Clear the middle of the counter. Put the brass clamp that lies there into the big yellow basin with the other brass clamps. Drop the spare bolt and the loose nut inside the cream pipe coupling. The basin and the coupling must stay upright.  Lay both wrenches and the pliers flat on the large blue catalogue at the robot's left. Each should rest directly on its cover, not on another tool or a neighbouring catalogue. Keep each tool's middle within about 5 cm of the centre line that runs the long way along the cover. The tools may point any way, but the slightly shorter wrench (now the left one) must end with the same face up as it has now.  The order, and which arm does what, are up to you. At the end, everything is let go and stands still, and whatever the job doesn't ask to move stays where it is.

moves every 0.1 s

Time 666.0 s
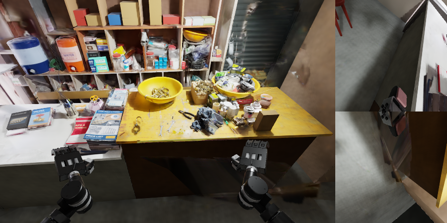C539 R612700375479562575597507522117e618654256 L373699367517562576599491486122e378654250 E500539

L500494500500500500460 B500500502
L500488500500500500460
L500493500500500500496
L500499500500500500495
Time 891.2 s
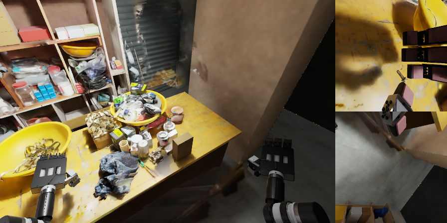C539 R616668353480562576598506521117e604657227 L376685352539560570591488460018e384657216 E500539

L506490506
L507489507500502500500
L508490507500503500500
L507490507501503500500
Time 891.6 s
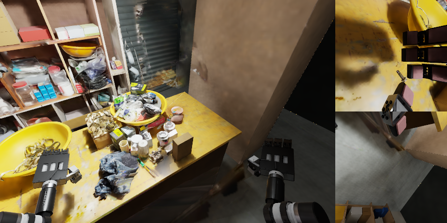C539 R616668353480562576598506521117e604657227 L379680355541561568589488457018e381657219 E500539

L506491506
L507492506500502500500
L508492508500503500500
L508492509
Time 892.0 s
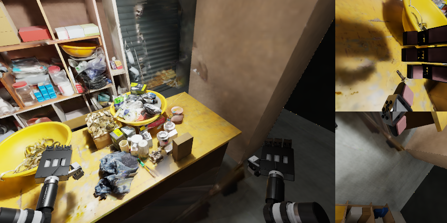C539 R616668353480562576598506521117e604657227 L382677358543560567588488454018e379657223 E500539

L509492508500502500500
L509492508500503500500e489499513
L506493507e488499512
L507494507500502501500
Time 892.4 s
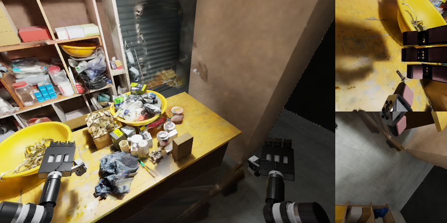C539 R616668353480562576598506521117e604657227 L385674361545561565586489451018e376657228 E500539

L510494508500503501500
L510494509500503500500
L509494509
L509494509500502500500e489498516
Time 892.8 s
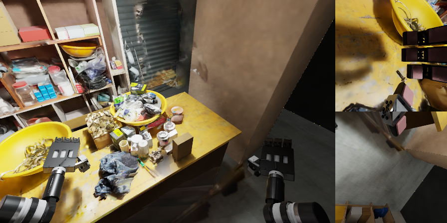C539 R616668353480562576598506521117e604657227 L389672365547561564585488448018e375657233 E500539

L508496507500503500500e485497515
L507495508
L509496509500502500500
L510496509500503500500e491497514
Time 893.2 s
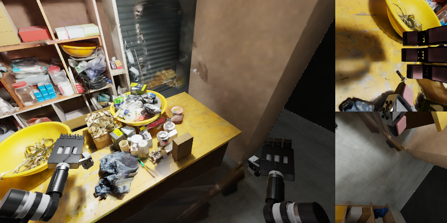C539 R616668353480562576598506521117e604657227 L393671369550561562583488445018e372657238 E500539

L509496509500503500500e490497516
L510495510501503501500
L508496508
L508497507500502500500e493497513
